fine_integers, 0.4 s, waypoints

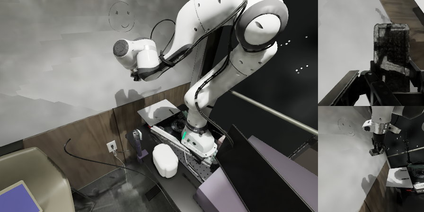R 409 124 378, 56 -52 -64, -48 43 -76, 50. Camera -309 501 732, 64 -47 -61, -59 -81 0
40939,12354,37751,-10522,23605,-11053,4993

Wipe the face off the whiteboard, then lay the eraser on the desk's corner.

40310,17963,47125,-10021,18185,-14053,996
